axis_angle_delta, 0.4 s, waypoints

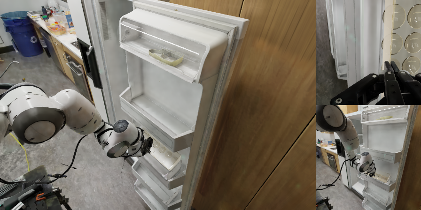R 688 -14 81, 40 0 -91, 91 7 40, 2. Camera 314 -539 974, 49 58 -64, 76 -65 0

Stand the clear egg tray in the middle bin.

position: 0.3 0.4 -1.1; rotation: 0.24 0.94 -0.26 2.0; gripper: 0.0
